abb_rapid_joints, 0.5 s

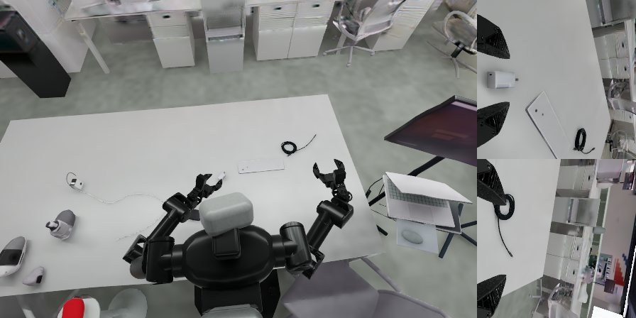R joints 3 -7 -47 -122 9 36 53, 458 -530 275, 96 -2 -29, 3 -99 16, 92. L joints -8 36 -33 -114 36 35 7, 493 61 108, 71 -49 -50, -57 -82 0, 61. Camera -107 -37 1415, 48 -3 -88, -9 -100 -2
T_ROB_R: MoveAbsJ [3.2,-7.1,-47.2,-121.7,8.6,35.6,53.1], vmax, fine, tool0;
T_ROB_R: g_MoveTo 92.4;
T_ROB_L: MoveAbsJ [-7.7,35.9,-32.5,-113.9,35.7,34.8,7.1], vmax, fine, tool0;
T_ROB_L: g_MoveTo 61.5;

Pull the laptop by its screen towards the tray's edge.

T_ROB_R: MoveAbsJ [2.3,-7.2,-47.8,-115.9,-7.9,26.7,23.6], vmax, fine, tool0;
T_ROB_L: g_MoveTo 62.4;
